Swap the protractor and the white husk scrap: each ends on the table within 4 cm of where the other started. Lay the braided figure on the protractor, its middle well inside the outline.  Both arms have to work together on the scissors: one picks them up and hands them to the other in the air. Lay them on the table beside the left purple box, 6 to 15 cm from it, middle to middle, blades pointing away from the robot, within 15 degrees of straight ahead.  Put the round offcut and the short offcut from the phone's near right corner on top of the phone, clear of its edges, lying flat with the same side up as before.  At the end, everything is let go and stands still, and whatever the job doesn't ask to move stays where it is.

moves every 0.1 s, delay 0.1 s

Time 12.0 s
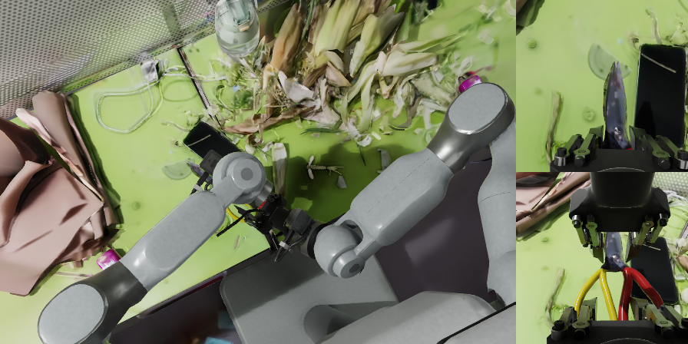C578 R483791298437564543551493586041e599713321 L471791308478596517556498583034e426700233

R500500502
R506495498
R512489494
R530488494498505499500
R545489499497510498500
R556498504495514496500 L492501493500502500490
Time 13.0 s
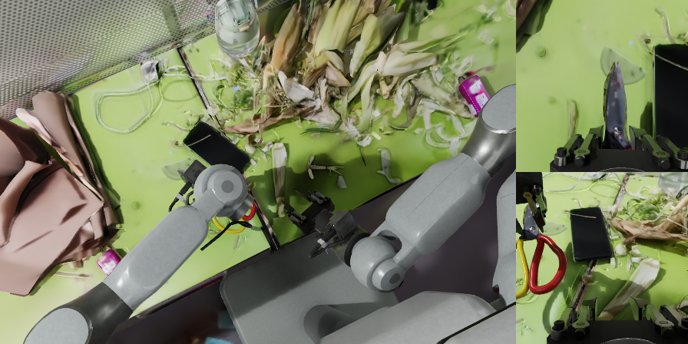C578 R519791300458573554576496565041e616713319 L459792299482597518565498576034e420699217

R566510513494518494500 L447505461498512498490
R560510514495518495500 L446504461498512498490e491503430
R555512512495518495500 L446504461498512498490e497505433
R540521507496512496500e519494494 L455508467499510498490
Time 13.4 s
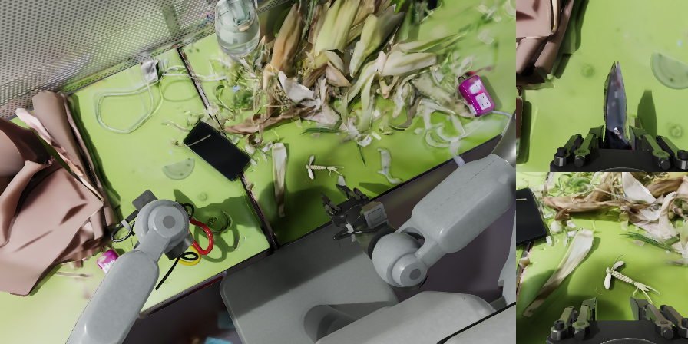C578 R540794304474579556588495547041e627710317 L440794285487598518577498564034e415698194

R525526505498506498500e509497497 L459511471499508498490
R512522504 L476521482499504499490
R506516502 L486531491
R502509500 L499529496
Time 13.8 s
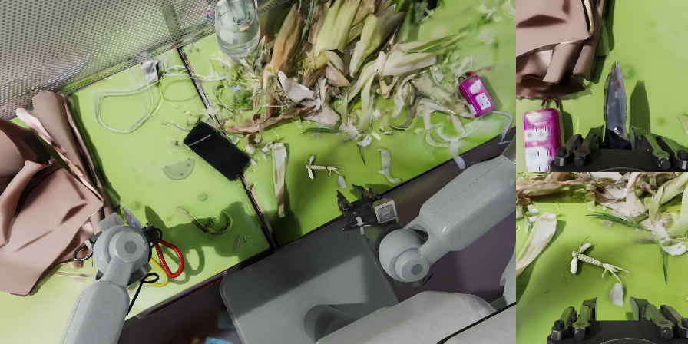C578 R549802306481581555591494540041e631710315 L427800276491598518583497556034e415698180

R501504499 L498522497
L499515499
L499512499
Re496496503 L499507500499500500517
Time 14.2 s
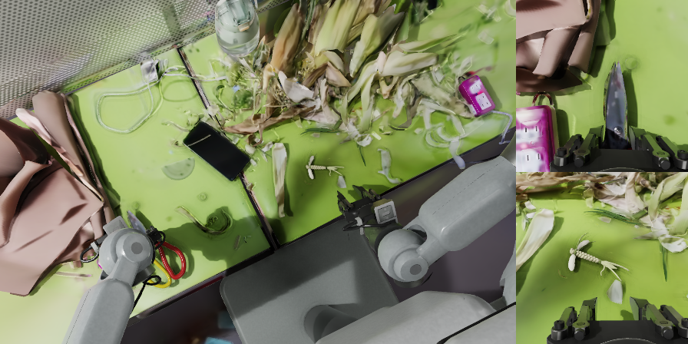C578 R549804306481581555592494540041e631710315 L427808275491598518583497556034e415700182

Re496496503 L499503500500500500517
L499501500500500500516
L498501499500500500505
hold
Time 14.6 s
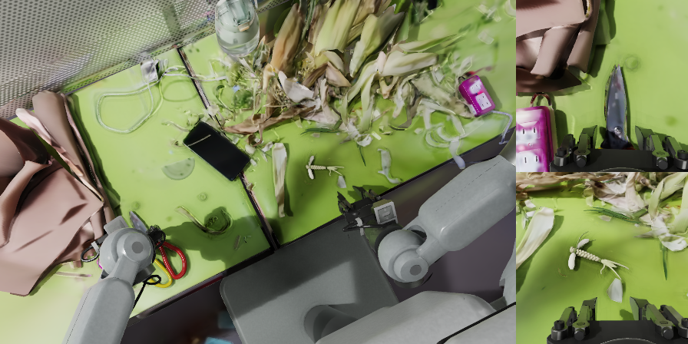C578 R549804305481581555591494540041e630710315 L427809276491598518583497556049e415701183

hold
hold
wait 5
R499505504 L501491500
R499509508500501500500 L501481501
